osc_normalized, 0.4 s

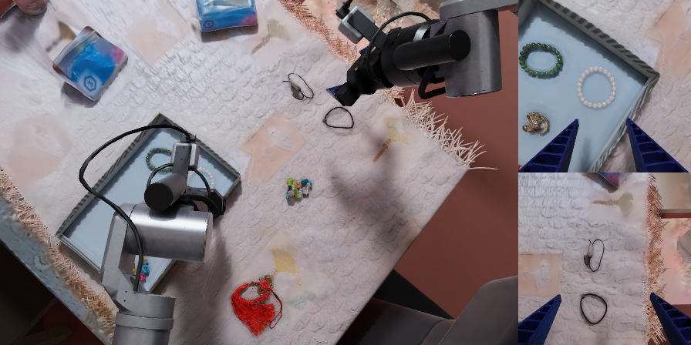R 391 -360 148, 54 0 -84, 0 -100 0, 103. L 461 3 71, 22 -30 -93, -80 -60 1, 58. Camera 284 27 861, 14 -17 -97, -76 -65 0

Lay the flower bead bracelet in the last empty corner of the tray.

[-0.002, -0.030, 0.001, 0.000, 0.000, 0.000, -1.00, -0.486, -0.522, 0.003, -0.056, -0.046, -0.380, -0.27]
